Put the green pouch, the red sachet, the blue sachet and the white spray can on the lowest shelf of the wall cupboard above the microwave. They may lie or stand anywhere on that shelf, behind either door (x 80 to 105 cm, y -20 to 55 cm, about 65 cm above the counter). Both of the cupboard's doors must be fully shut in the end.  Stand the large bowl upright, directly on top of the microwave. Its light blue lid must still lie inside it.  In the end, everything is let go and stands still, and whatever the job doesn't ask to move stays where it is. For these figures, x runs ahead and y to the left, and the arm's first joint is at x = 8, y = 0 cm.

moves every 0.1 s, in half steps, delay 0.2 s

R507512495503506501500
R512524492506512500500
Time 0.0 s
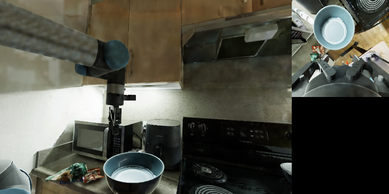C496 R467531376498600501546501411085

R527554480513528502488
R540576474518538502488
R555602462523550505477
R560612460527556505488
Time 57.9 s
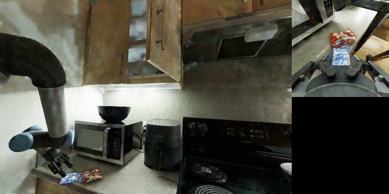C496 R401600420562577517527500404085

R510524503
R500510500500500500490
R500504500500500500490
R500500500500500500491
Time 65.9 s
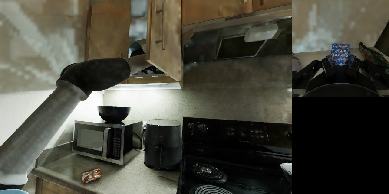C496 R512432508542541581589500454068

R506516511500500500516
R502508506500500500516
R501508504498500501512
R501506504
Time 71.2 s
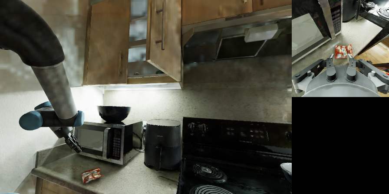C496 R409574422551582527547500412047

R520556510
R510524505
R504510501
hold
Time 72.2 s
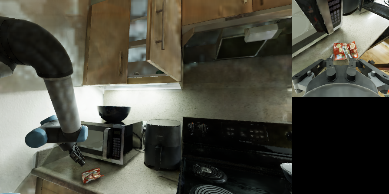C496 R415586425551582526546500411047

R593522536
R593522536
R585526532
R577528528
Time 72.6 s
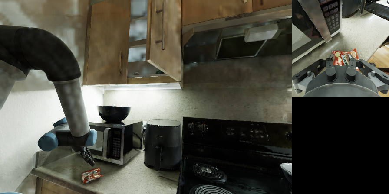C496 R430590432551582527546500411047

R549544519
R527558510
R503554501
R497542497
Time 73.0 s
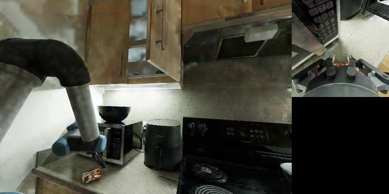C496 R440597436551582526546500411047

R485520488
R476510481
R467500471
R461498467
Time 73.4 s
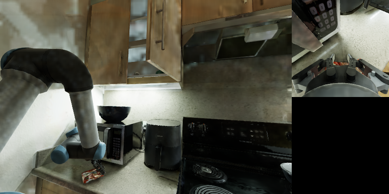C496 R438603434551582526546500411047

R458498459
R455498456
R462496462
R466496469
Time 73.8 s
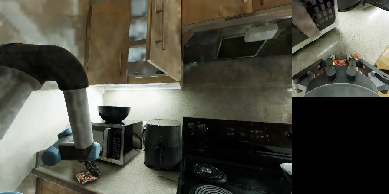C496 R431603427551582526546500411047

R481496483
R491498493
hold
hold
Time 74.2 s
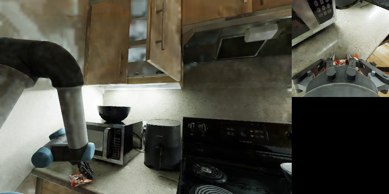C496 R427603423551582526546500411047

hold
R500482500
R501468502
R500440500499496496500
R498426501496492495500
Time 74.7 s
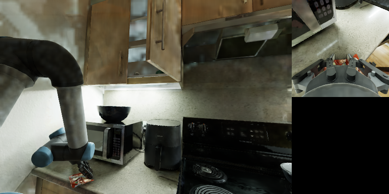C496 R427600423551582526546500411047

R493434492489482487500
R488456485483474482500
R479474471476462472509
R475478464472456467509
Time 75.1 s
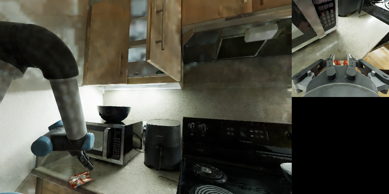C496 R426590421554580526554491416047

R473482459468450462509
R473482459468448462500
R472482457468448462500
R472480457468450462500
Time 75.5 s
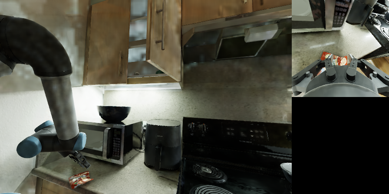C496 R422586414563572529571462440056

R472480457468450462508
R473480459466450463508
R473482459466448463507
R471480459468450462500
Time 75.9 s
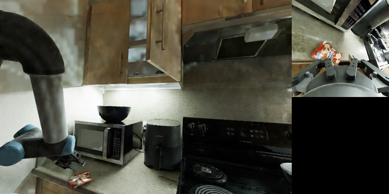C496 R417583406569563536572436475063

R474500462472454461500
R477518465474458460500
R486552477481470462500
R490572484488478466500
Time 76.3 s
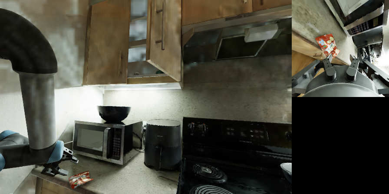C496 R412583399571554545556418510063

R495582493494488470500
R498578494495490474500
R499558496498494482500
R499544498499494485500
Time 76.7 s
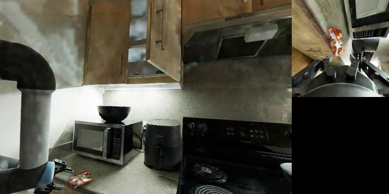C496 R411596397576542550537409520063

R498520501500498494500
R498510501
hold
hold
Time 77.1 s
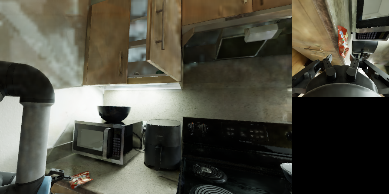C496 R411602396577538552531407521063

hold
R510500509
R520500514
R534500524
R541500528
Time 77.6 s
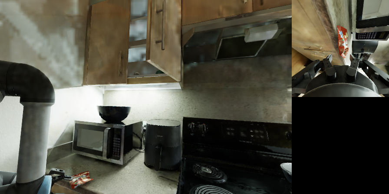C496 R412601398577538552531407521063

R538502525
R529502517
R514502510500498500460
R506502504500498500460
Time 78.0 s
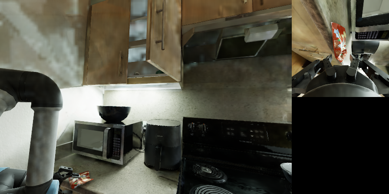C496 R419601402577538552531407521063

R501502502500500500460
R502502499500502500460
R503500501500500500470
R501500502500500500478
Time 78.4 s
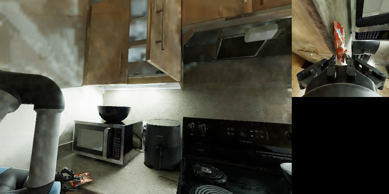C496 R419601402577538552531407521022

R500500500500500500487
R499502498500500500488
R500500500500500500489
R500502500500500500489
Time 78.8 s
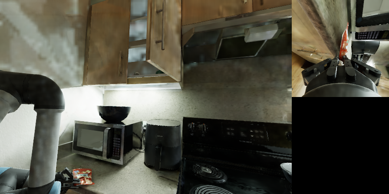C496 R419601403577537552531407521011

hold
hold
hold
hold
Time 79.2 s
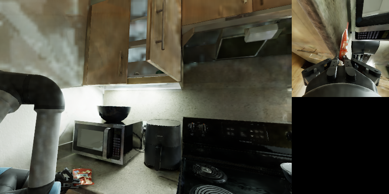C496 R419601403577537552531407521011

R500488500
R500474500
R506450506
R512434515
R522422526
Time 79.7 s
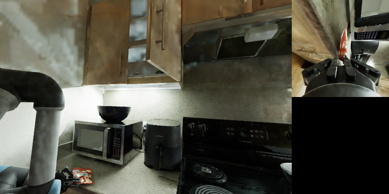C496 R420598403576538552531407521011

R526420533
R524436528
R518452521
R508476510
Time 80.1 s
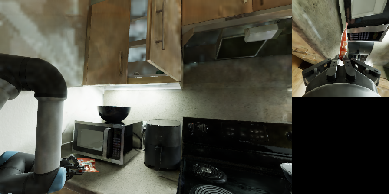C496 R424584408576538552531407521011

R505488507
R501496502
R501496502
R501496502
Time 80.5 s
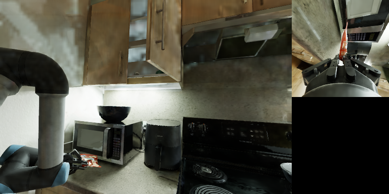C496 R425582409576538552531407521011

R501496502
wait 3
R502482499500498500490
R501468497500496500490
R506430494500490500490
R509404489498488501490
R512370485498482501490
R511360483499482503490
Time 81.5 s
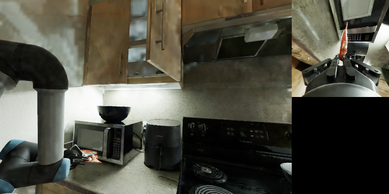C496 R426571408574538556530407523011

R513352483499480503490
R513354483498480501490
R516354484498480501490
R517356488498482501490
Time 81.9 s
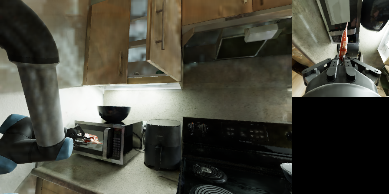C496 R428544405566539564528408527011

R523354494498482501490
R527354499498482501490
R536356507498484501490
R542358511498486501490
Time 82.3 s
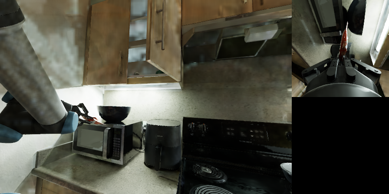C496 R432517404557540571525408531011

R551362518498488501490
R555364523498488501490
R562368532498490501490
R566372537498492501490
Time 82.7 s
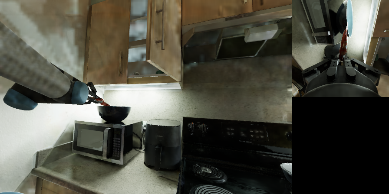C496 R440491407551541576523409534011

R574376542
R578380547500496500490
R579384551500494500490
R579386551498494501490
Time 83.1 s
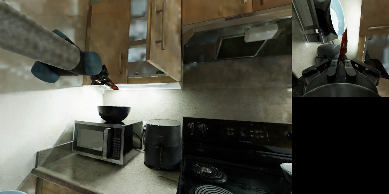C496 R453467414548541577522409535011

R579386551
R582388552498496501490
R582390554
R583392556498494501490
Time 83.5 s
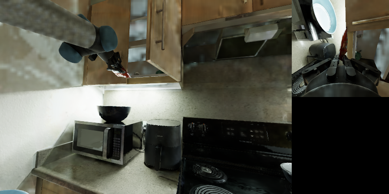C496 R468445423546542579521409536011

R584420572
R588446588
R588490609
R590510619
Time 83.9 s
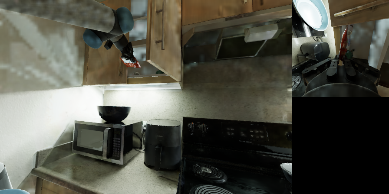C496 R483428436544542580520409537011

R584526627
R579522631
R566522619
R558522607
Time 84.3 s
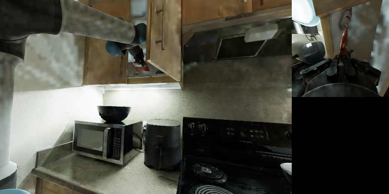C496 R498430458544542579520409537011

R539524571
R525526548
R509520520500498500524
R504512511500498500524
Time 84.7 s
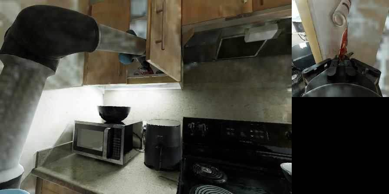C496 R506433472544542579520409537011

R501506504500500500524
R501506504500500500513
R501506504
R501504502
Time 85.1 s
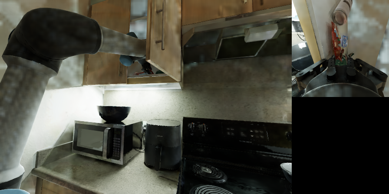C496 R507434473544542580520409537034

hold
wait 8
R494500487
R485500475
R472496450
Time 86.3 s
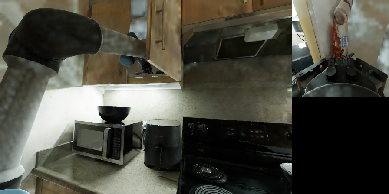C496 R507435473543542580520409537034

R463492437
R443488414
R428484402
R423482400
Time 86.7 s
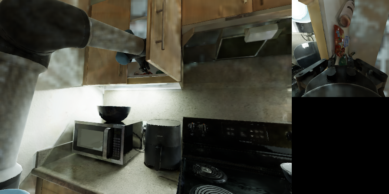C496 R501435463543543580520410538034

R426484409
R444488435
R458490453
R481492477
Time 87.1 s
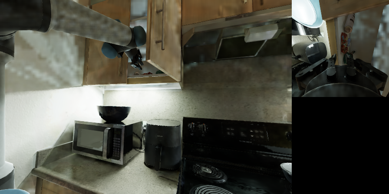C496 R488433447543542580520409537034

R490496489
R497496497
R497496497
R497496497
